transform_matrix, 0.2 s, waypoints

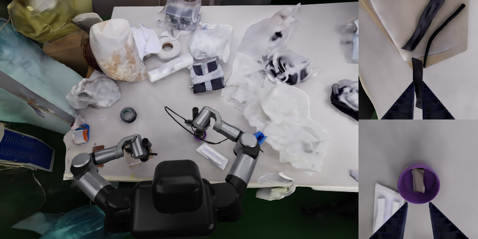R 404 -201 106, 0 -1 -100, 91 -42 0, 37. L 276 176 81, 1 1 -100, 99 -15 1, 13. Camera 78 -37 1256, 35 -1 -94, -6 -100 -1
right matrix: 0.422 0.907 -0.001 0.404 0.907 -0.422 -0.005 -0.201 -0.005 0.002 -1.000 0.106; gripper: 0.037
left matrix: 0.152 0.988 0.012 0.276 0.988 -0.152 0.009 0.176 0.010 0.011 -1.000 0.081; gripper: 0.013

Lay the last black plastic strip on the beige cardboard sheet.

right matrix: 0.421 0.907 -0.002 0.404 0.907 -0.421 -0.005 -0.201 -0.006 0.001 -1.000 0.106; gripper: 0.038
left matrix: 0.220 0.975 0.012 0.279 0.975 -0.220 0.016 0.211 0.018 0.008 -1.000 0.079; gripper: 0.000
